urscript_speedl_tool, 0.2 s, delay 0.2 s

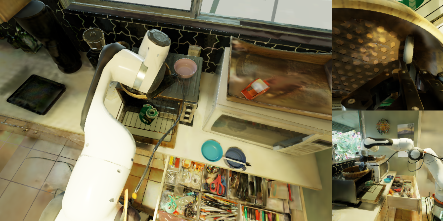R -136 603 429, -34 93 14, -70 -14 -70, 11. Camera 882, 0 89 46, 100 0 0

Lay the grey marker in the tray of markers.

speedl(in_tool([-0.040, 0.018, -0.186, 0.32, -0.24, -0.06]), a=5)
rq_move(254)
